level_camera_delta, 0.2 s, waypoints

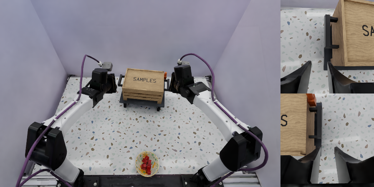R 201 621 546, 5 58 81, 99 6 -10, 27. L -144 648 568, 17 50 85, 98 -14 -11, 29. Camera 871, 2 78 62, 100 -2 0

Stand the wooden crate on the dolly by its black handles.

R508473491509502502501 L506460501516503495499
